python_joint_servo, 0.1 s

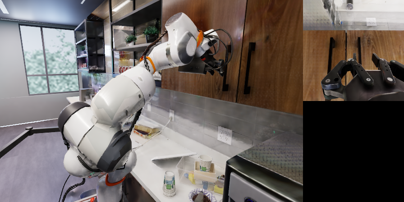R joints 57 -60 -38 -113 -47 118 13, 491 -132 744, 81 9 -58, -9 100 3, 46. Camera -175 -700 786, 48 85 -21, 87 -49 0
arm.servo_j([0.989, -1.050, -0.661, -1.972, -0.828, 2.055, 0.229])
arm.gripper.move(0.046)

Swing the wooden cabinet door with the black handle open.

arm.servo_j([1.052, -0.945, -0.742, -1.889, -0.861, 2.116, 0.241])
arm.gripper.move(0.045)
